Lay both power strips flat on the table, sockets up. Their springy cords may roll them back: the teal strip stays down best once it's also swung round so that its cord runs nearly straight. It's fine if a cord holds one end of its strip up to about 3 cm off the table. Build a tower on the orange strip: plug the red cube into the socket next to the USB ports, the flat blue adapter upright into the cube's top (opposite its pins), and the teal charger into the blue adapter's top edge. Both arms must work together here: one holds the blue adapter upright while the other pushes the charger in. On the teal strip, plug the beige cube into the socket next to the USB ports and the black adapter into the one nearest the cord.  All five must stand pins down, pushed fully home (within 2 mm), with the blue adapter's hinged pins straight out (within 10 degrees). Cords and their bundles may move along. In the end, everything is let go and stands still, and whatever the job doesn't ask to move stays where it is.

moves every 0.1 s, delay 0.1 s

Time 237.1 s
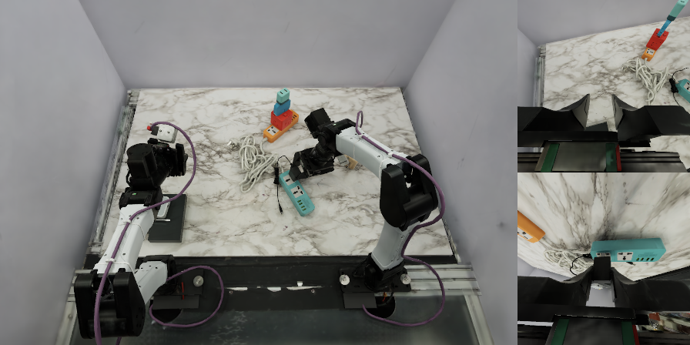C561 R529720373480597510533517407037 L437694378522535591597500477045

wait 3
R500497498
R501493498
R501490497
R502487497
R502483497
R502480498
R501480499
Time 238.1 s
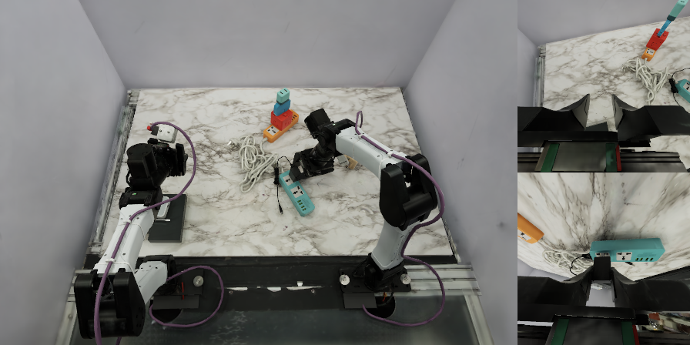C561 R530720372480598509533515407037 L437694378522535591597500477045

R501481499
R500483500
R500483500
R500483500
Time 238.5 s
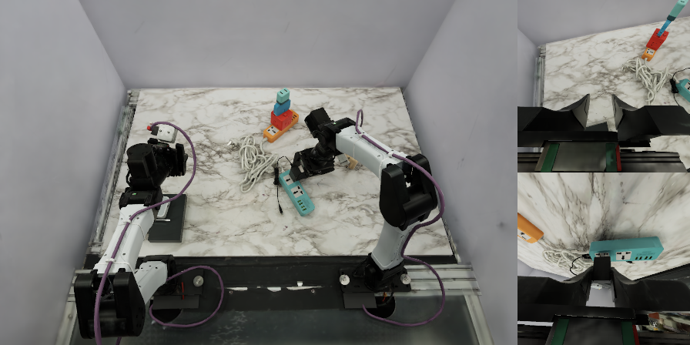C561 R530719372480598509533515407037 L437694378522535591597500477045

R500483500
R500485500
R500487501
R499490502503500501490
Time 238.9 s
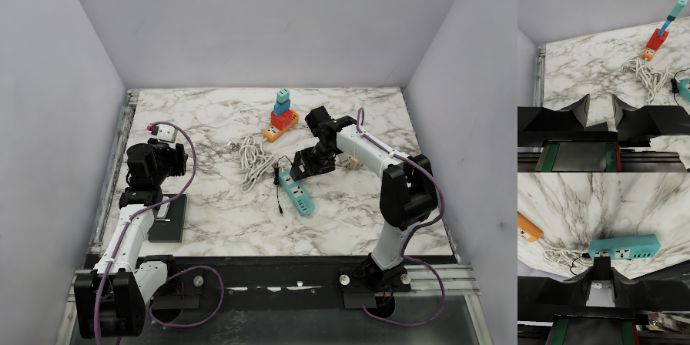C561 R530716372481598508533514407037 L437694378522535591597500477045

R499494502
R499499502
R500501502
R500502502
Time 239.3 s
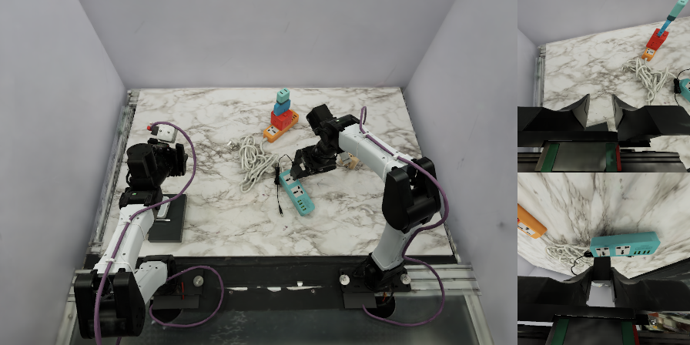C561 R530715372480598509533516407037 L437694378522535591597500477045

R499502501
hold
R499501501
R500501502
R500501501
R500501502
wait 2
R500502502
R499502502
R499503503500499499490
R499503503499498498490
R500504504499498497490
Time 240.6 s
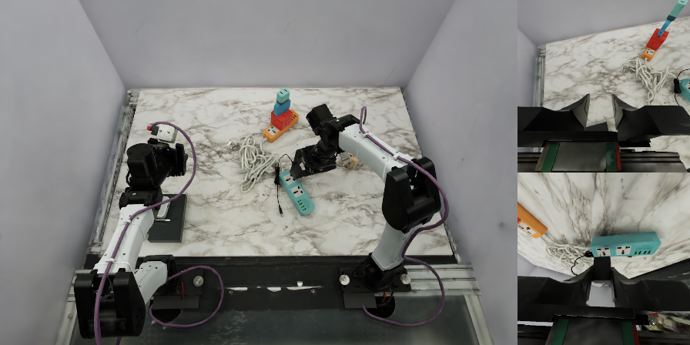C561 R530714373480597511533517407037 L437694378522535591597500477045

R501507503498498496490
R502509499496498496490
R503509497496498496490
R503508495496499497490
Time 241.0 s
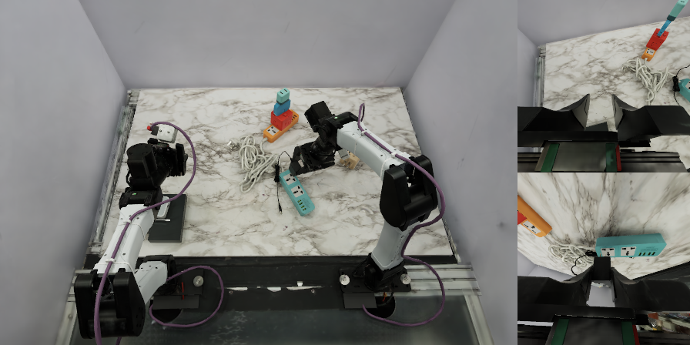C561 R529714375481597511535518408037 L437694378522535591597500477045

R503507494496499497490
R503507494496499497490
R503506494496499497490
R503506495497500498490
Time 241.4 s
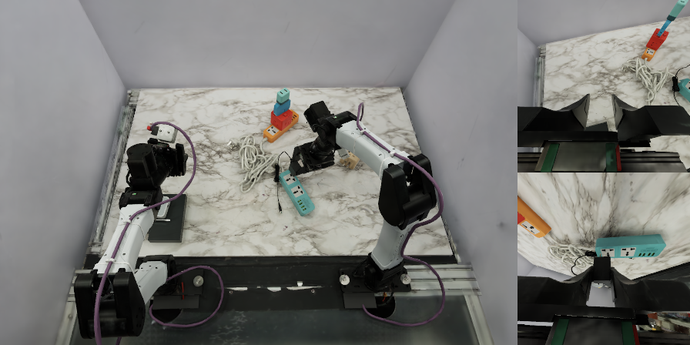C561 R529715374482598510535516408037 L437694378522535591597500477045

R502504496
R502502498
R501501498
R501501498
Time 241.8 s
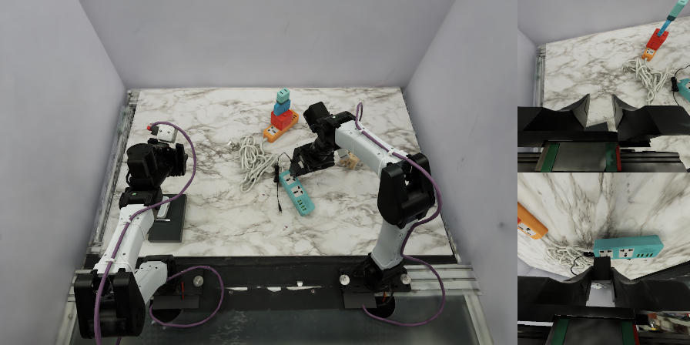C561 R530716374483598509536515408037 L437694378522535591597500477045

R501501499
R501501499
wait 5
R500501498
R500501498
R501501498499499499490
hold
R502499499
R502499499499499499490
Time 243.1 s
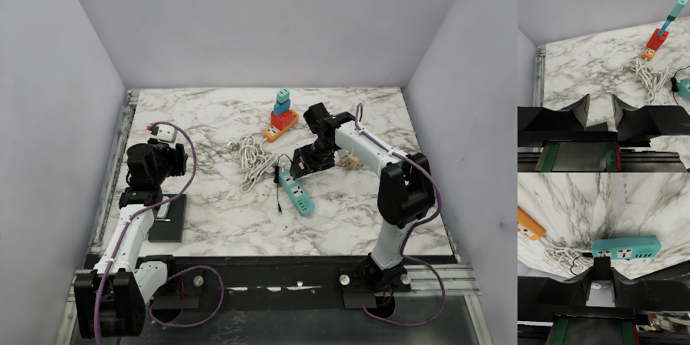C561 R530716373483598508536514408037 L437694378522535591597500477045

R502499499499498499490
hold
hold
R500498502
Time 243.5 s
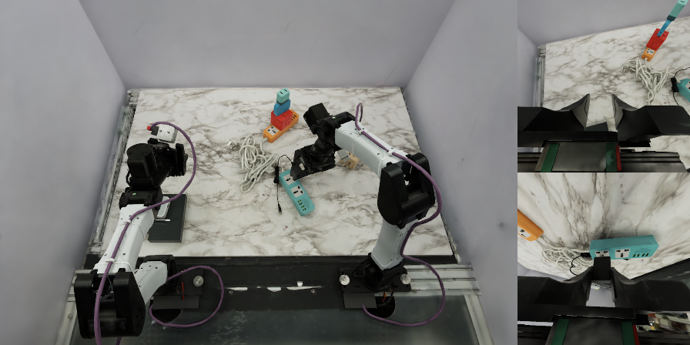C561 R530716372484598506536512408037 L437694378522535591597500477045

R500498502
R499498503
R499498503
R499498503
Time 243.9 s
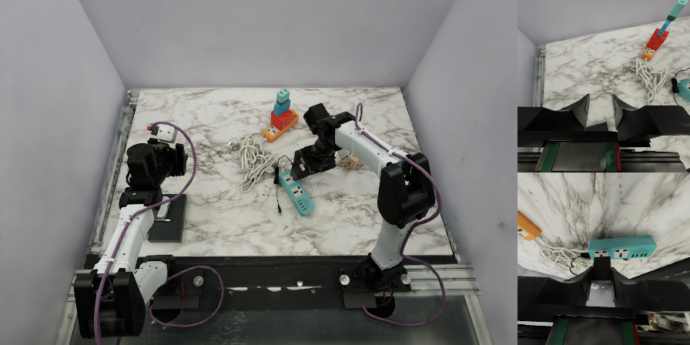C561 R531716372484599506538512408037 L437694378522535591597500477045

R499499503
hold
hold
hold
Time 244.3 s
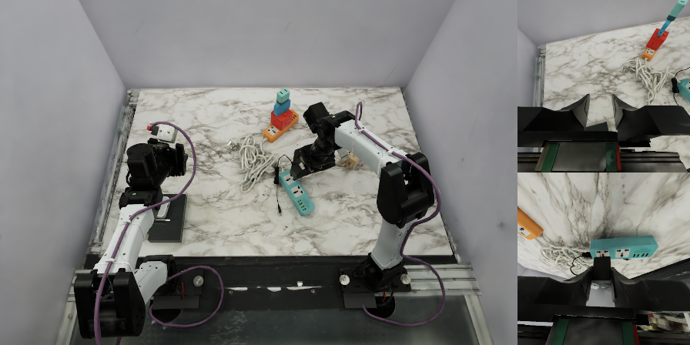C561 R530716373484598507538512408037 L437694378522535591597500477045

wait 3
R500500501
R500500502
R500501502
hold
hold
R500502501
